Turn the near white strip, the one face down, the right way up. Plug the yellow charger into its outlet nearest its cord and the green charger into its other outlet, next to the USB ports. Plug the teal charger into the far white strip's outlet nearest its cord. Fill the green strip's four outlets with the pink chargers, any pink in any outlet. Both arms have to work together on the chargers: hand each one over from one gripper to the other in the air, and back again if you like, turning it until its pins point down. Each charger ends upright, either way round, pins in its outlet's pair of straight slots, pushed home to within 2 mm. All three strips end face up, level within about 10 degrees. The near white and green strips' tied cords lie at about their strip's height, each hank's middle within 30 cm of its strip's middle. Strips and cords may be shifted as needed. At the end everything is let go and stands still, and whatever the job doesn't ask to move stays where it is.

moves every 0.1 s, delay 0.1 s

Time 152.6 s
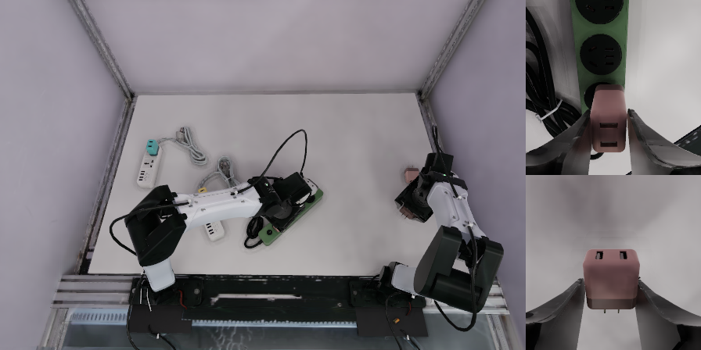C560 R604722349523593530572504431041 L508722341528593525567500426026

R478470509508475500490 L476530486493501511490
R467472512510472500490 L473533484492501513490
R458472516512470500490 L470535482491501515490
R465478515511476500490 L470533482491501515490
R478485513508484500490 L469534482490501515490
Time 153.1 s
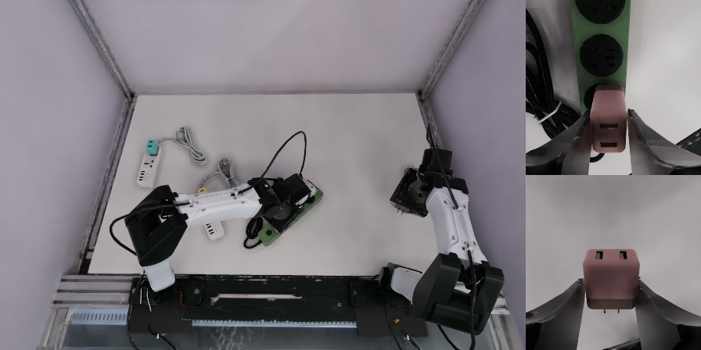C560 R595713350514590541587508452041 L508723341527593525567500426026

R491490511506491500490 L468534481490501516490
R496492510506494500490 L468534481490501515490
R497491511506494500490 L469534481490501515490
R497491511506495499490 L477527486493501511490
R497491511506495499490 L483521490495501509490
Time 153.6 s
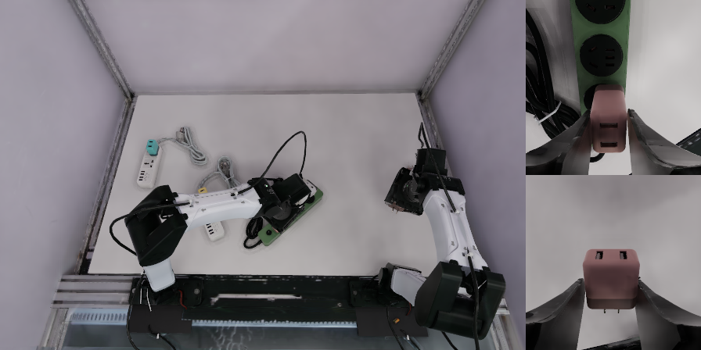C560 R592712350510590542590509458041 L508723340527593525567500426026

R498492510506496499490 L486517492496500507490
R498493510505497499490 L489514494497500505490
R499494508504498500490 L491513495497500504490
R500496506503499500490 L493510496498501503490
R501499503 L495508497
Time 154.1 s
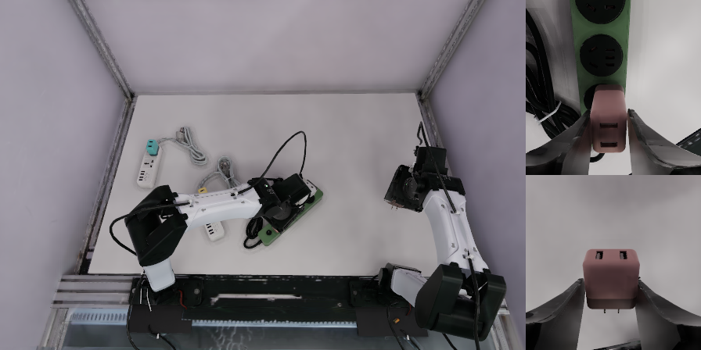C560 R591710352509588546592511463041 L508723340527593525567500426026

L496506498499501501490
R501502499 L498504499
R501502498 L500502500500500499490
R501502498 L502500501
R501502498 L502499502501500498490
R501502498 L502499501
R500502498 L502500501
R500502498 L502500501
R500502498 L502500502
R500502498 L502500502
R500502498 L502500502
R499502498 L502500502
R500502498 L502500501
R500502498 L502500501
R500502498 L502500501
R499502498 L502500502
R499502498 L502500502
R500502498 L502500501
R500502498 L502500501
L502500501
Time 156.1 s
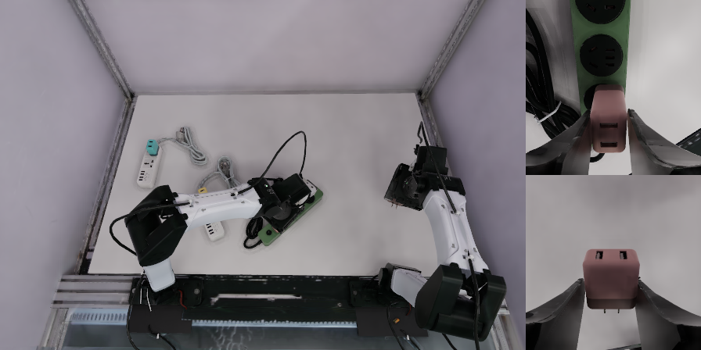C560 R591710353508587548592511463041 L508723340527593525567500426026

L502500502
L502500502
L502500502
R486497503502494500490 L502500501501501499540
R471494506504487500490 L502500502501501499540
R468494507505486500490 L502500502501500498537
R462492509506483500490
R461491511507483500490
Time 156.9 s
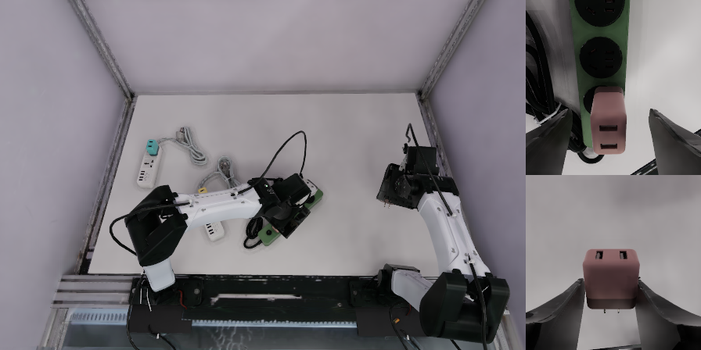C560 R584709354503586550596512474041 L508723341528592525567500426065

R465492511507485500490
R462490513508484500490 L500485500495500495500
R461488515509483501490 L500472499491499491500
R465489514509485501490 L500468498490499490500
R462487516510483501490 L500457502489498487500
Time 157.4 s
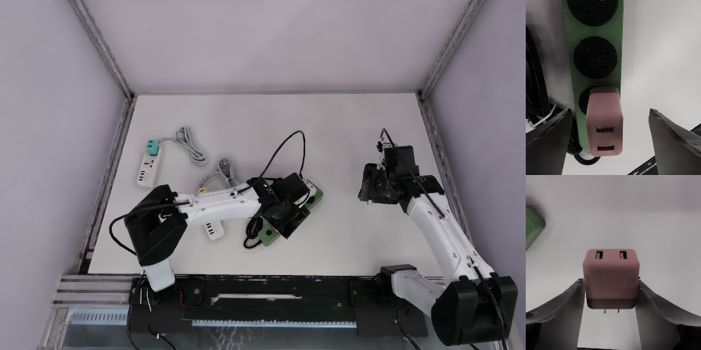C560 R570707356491584554599512496041 L508723340531593521567494426065

R460486518510482501490 L503449502488498485500
R462486517509483500490 L503453500488499486500
R459485519510482500490 L501456503487499486500
R456481521512481501490 L499459505485499485500
R460478522512482501490 L498464505486499487500
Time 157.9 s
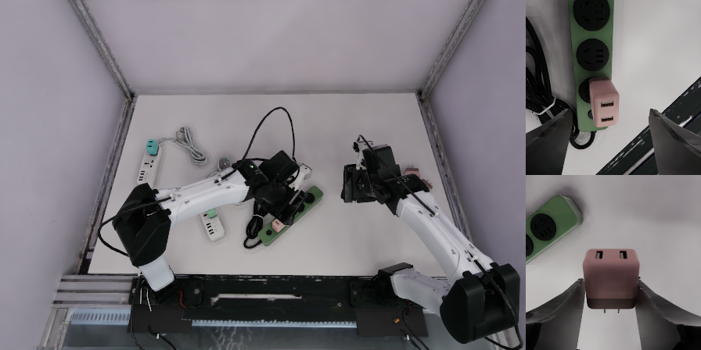C560 R557707357481581555598512516041 L509712343544589511567476430065

R457475524513481502490 L498464512486499486500
R454475524513480502490 L498466515485500485500
R457476521513481502490 L499471513486501486500
R453476521513479503490 L498477519485501486500
R451475521513478503490 L497482520483502486500
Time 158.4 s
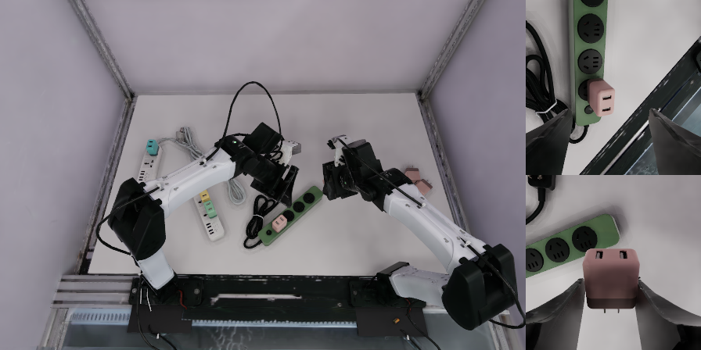C560 R544705361469577555592510537041 L508701351558582502565455439065

R455475521512480503490 L499484517485503488500
R450475520513479503490 L498481521485502486500
R449475519513478503490 L498479521484502485500
R453475518513480504490 L499479517485503486500
R452475518513479504490 L497480520485502486500
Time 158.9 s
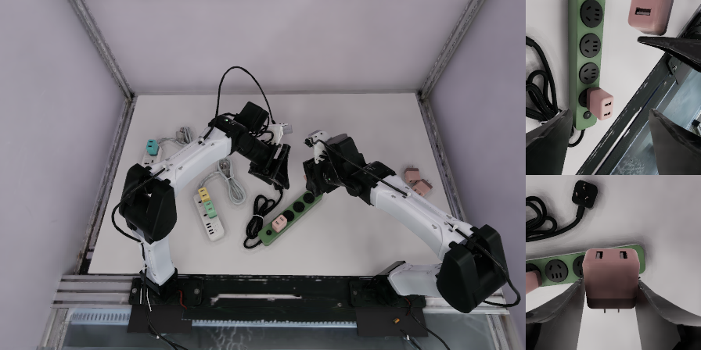C560 R530702365457574552582507557041 L507697362569572492559438449065

R455476517512480504490 L496481516485502486500
R455475516512481504490 L498480514486503486500
R461477514511484504490 L498482509488502488500
R472480511509488504490 L498483507489502489500
R480481510508492504490 L498483505489502490500
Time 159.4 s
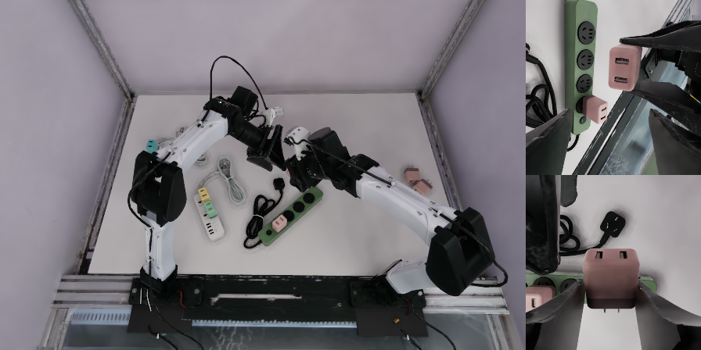C560 R519700368448570548570503571041 L506694371577562485552425458065

R484482509507494504490 L498483507490502490500
R485482509506495504490 L497485507491502491500
R485483509506496504490 L497487504491502492500
R485483509506496504490 L497487503492502493500
R487486508505496503490 L498486503492501493500
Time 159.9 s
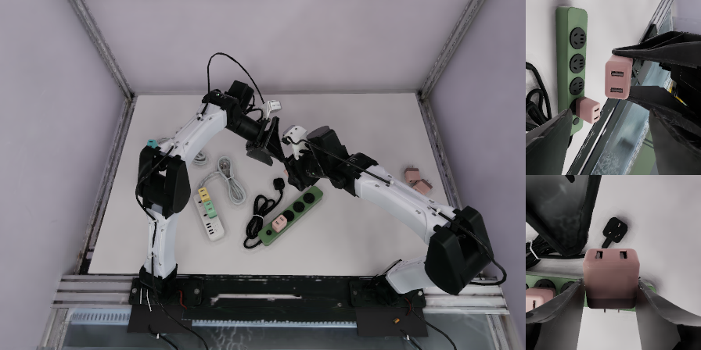C560 R517698369445569548568502574041 L506692376581555481546419463065

R491491504504497502490 L497486504493501493500
R496496502 L497488502493501493500
L497489500494501494500
L497491497495501495500
L498491497496501496500
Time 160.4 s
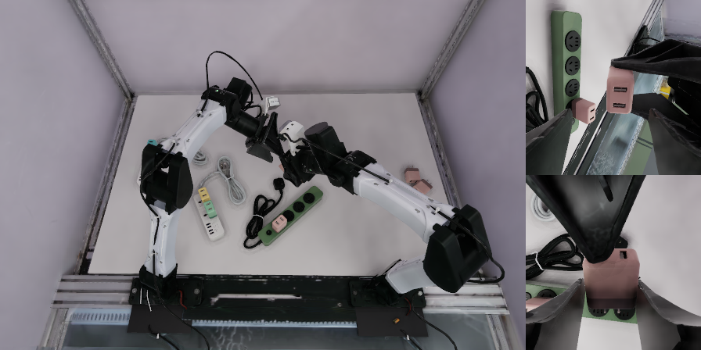C560 R514695371442565549565501576041 L506690378583552479544416466065

L498491497496501496500
L498491497496501496500
L498492498497501496500
L499495499498501497500
L499498499
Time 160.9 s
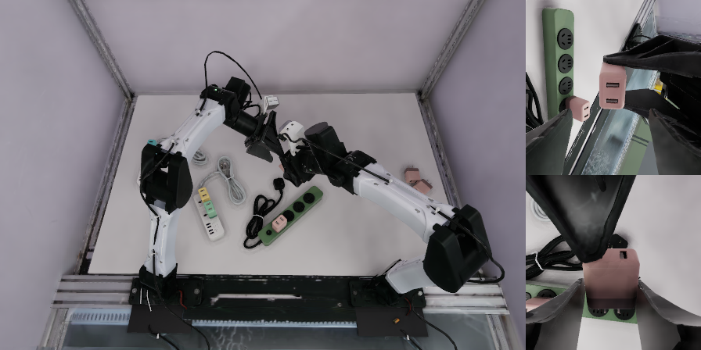C560 R514695371442565549565500576041 L506688377584549477541414468065

hold
hold
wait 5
L508503503502501499500
L515506506504503498500
L520510501504503498500
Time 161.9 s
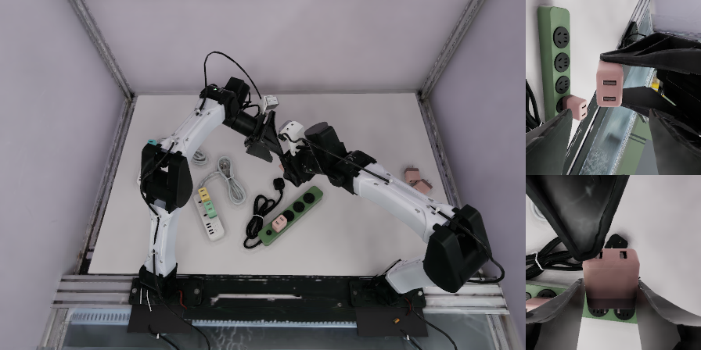C560 R514695371442565549565500576041 L506688377585547476539413469065

L522511496503502498500
L519508491
L517506489501500499493
L513500492503500499493
L511497492503499499495
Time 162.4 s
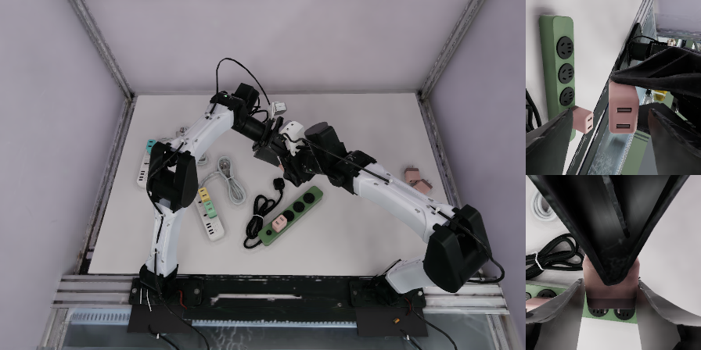C560 R514695371442565549565501576041 L511695376585547474538413469062

L510491493505499499500
L508491492505500499489
L507491491504500500489
L506492490504500500492
L505496490503500501500
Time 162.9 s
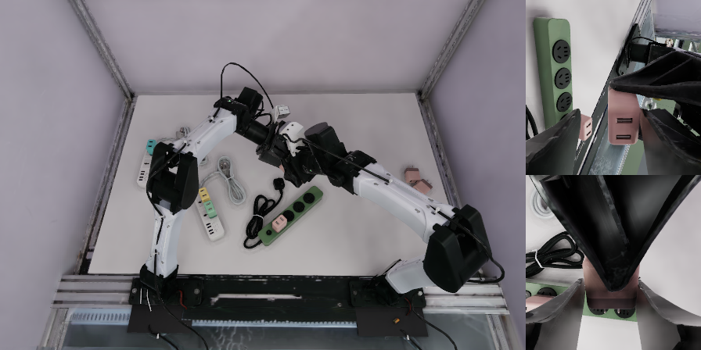C560 R514696370443566549565501576041 L514696375585545473537412469049

L504495491503499501500
R499499501 L504494492503499502500
R499499501 L502493494504499502500
R499498501 L502492495504499502500
L502492495504499502500
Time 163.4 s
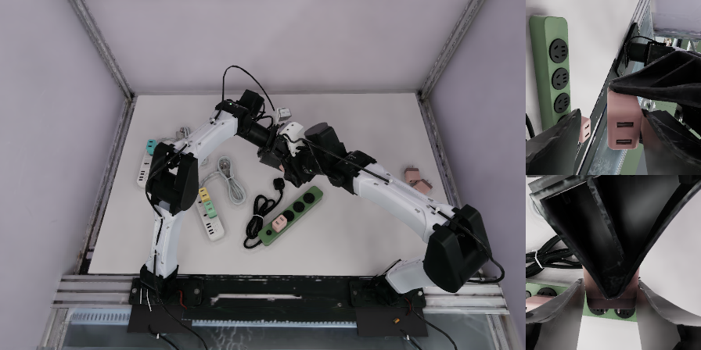C560 R514696370443566549565501576041 L514696373585545473536412470049

L501492495504499502500
L502492496504499501500
L501493498503500500500
R501501499 L500497501
R501501499 L500501502
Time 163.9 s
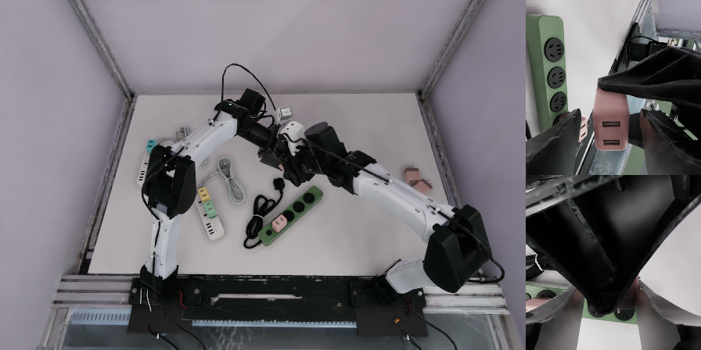C560 R514695371442565550565500576041 L515694372585546474537413467049

R501501499 L500503502
R501501499 L500502502
R501501499 L500502502
R501501499 L500502502
R501501499 L500502501
L501502501
L501502501
L501502501
L500503500
L500504499
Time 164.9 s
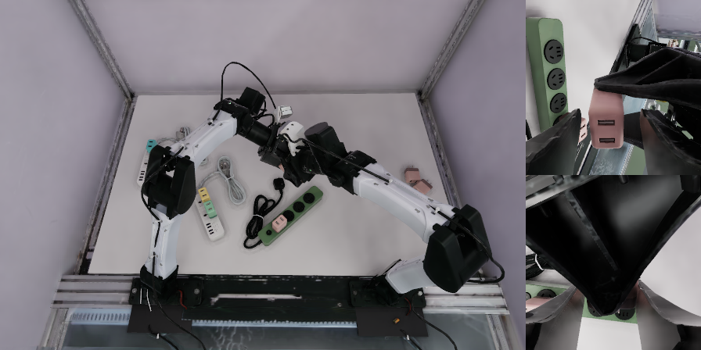C560 R514695371442565549565500576041 L515693372585546475537414465049

L500505499
L500504499
L500502499
hold
hold
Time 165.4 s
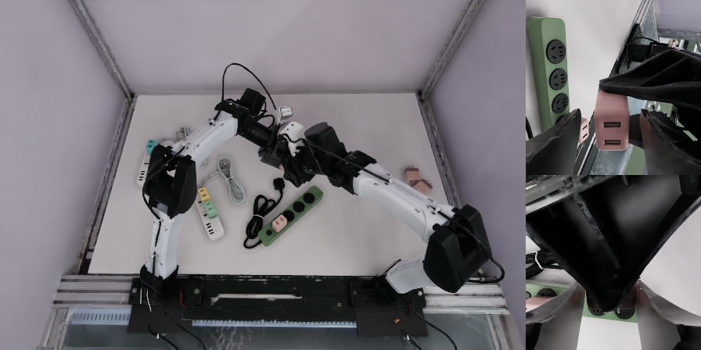C560 R514695370442565549565501576041 L515694372585547475537414466049

hold
L499499499500500500460
L500499499500500500460
L500499500500500500463
L499501500501499501475
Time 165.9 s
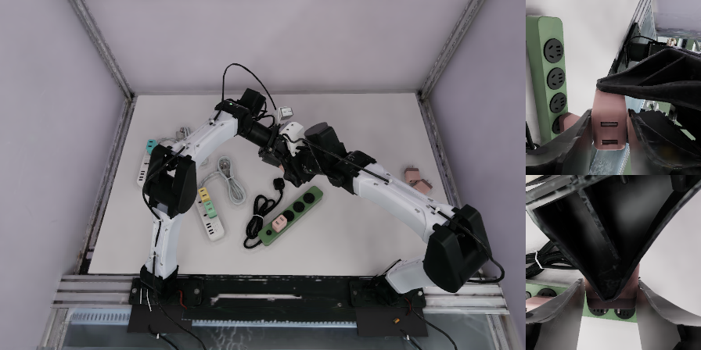C560 R514695370442565549565501576041 L515694372585546474537413467026

L499501500501499501475
L499501500501499501475
R500499500500500501526
R500500500500500501526
R500499500500500500525
L500498501
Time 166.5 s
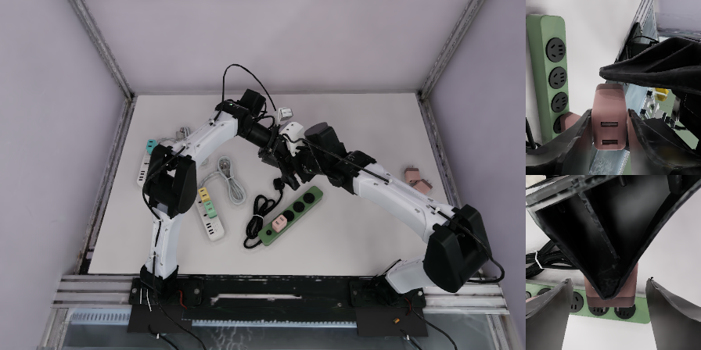C560 R514695370442565549565501576064 L515695372584547474538414467026

L501495501
L501494501
L501494500
R507489494 L500494500
R514479488 L500494499
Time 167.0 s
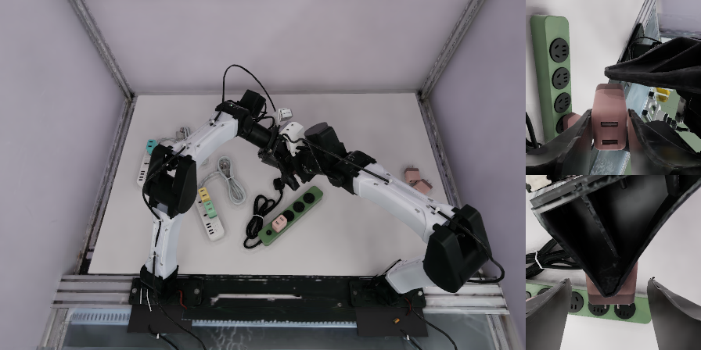C560 R514695370442565549565501576066 L515696372584548475539414467026

R528474487497504499500 L501496495503501502490
R538473488494508498500 L502497490506501505490
R540478492492510497500 L502499487508501507490
R542492498490511496500 L502501484509501509490
R544505500488510496500 L502504484510501510490
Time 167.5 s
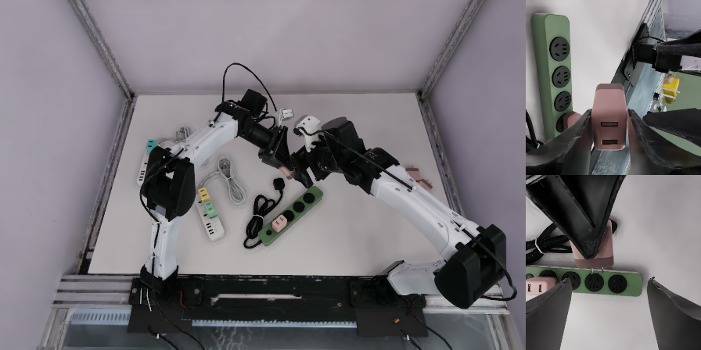C560 R525686367447567552571501571066 L515695370582552477542417463026

R547512504487511496500 L501507487510501510490
R533509502490507497500 L500508492508501508490
R530507502492505498500 L500509493508501508490
R530507504492504498500 L500509492509501509490
R538509508491506497500 L500509489510501510490
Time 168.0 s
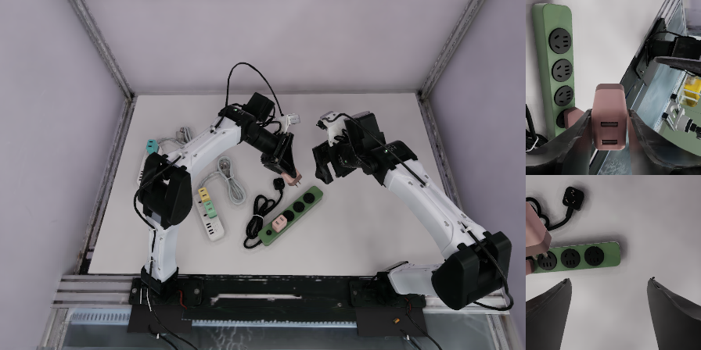C560 R540690369457575551581506559066 L516695365577561481549425455026

R531507508493504497500 L500506491509501508490
R529509507492503497500 L500505492509501508490
R530511506491503498500 L500507494509501508490
R537511508491505498500 L500509492510501510490
R530510507492504498500 L500509493508501508490
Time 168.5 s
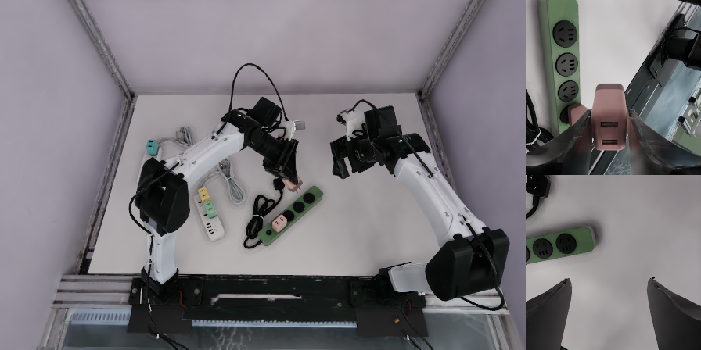C560 R554692372466580549587507549066 L517696361571569486555434448026

R529510505492503498500 L500508492509501509490
R530509506492503498500 L498507493510501509490
R538511509491505498500 L498508492511501510490
R531509507492504498500 L499507494509501508490
R530511505491504498500 L499508495509501509490
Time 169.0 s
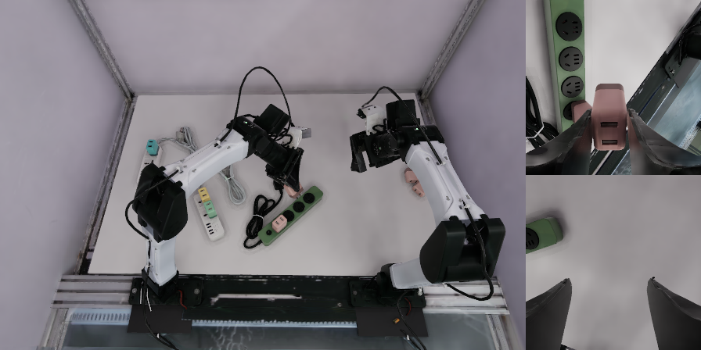C560 R569696376474585546592508538066 L518697357564576492559444442026

R531510505491504498500 L498510496509501509490
R539511508490506498500 L498512495510501511490
R533510506492505498500 L497509495508501509490
R532512504491505498500 L498509496509501509490
R533512503491505497500 L496510497509500510490
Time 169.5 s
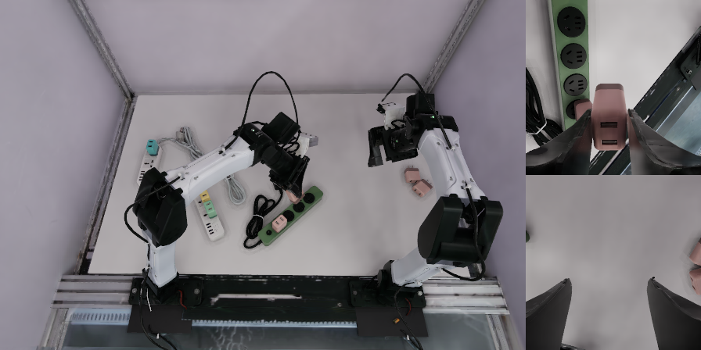C560 R582699380480589542596509527066 L519699354557582498562455436026

R541512507490506497500 L495512496510501511490
R535511505491505497500 L496510497508501509490
R536512503490505497500 L496511498509501510490
R535512502490505497500 L495512500510500510490
R541512506489507497500 L494514500511500512490
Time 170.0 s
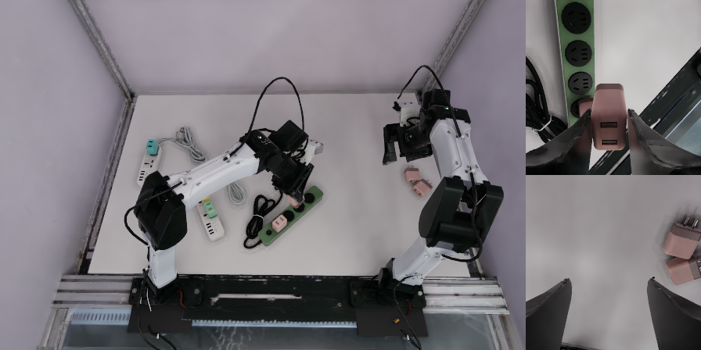C560 R595702383486592537598508518066 L519701352550586505565466432026

R534512503490506497500 L495512499509501510490
R535515501489507497500 L496512502509501509490
R534516499489506497500 L495514504510501510490
R536515502489507497500 L494516505510501511490
R533515501490506498500 L496515504509501510490
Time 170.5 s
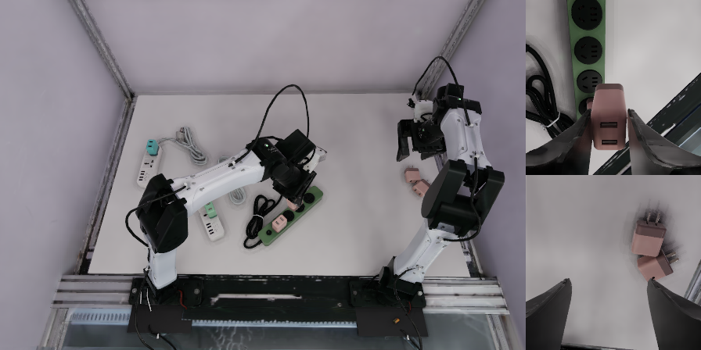C560 R608705387493595531600505507066 L518704350542590513567479429026

R524520496489506498500 L497515504509501509490
R514522494490505499500 L496516506508500509490
R509523493491505499500 L496517506507500508490
R507521495492505499500 L497515507506501507490
R507520496493505500500 L498515506506501507490
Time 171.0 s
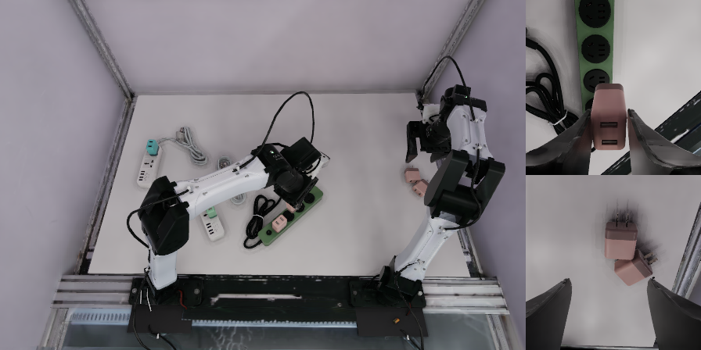C560 R616711388498597524600502500066 L518706350536591519568488428026

R506519496493505500500 L498515506505501507490
R506519496493505500500 L499515505505501507490
R505517497494504500500 L499516505504501506490
R506516497495504500500 L499517505504501506490
R506514498495504500500 L498518505504501506490
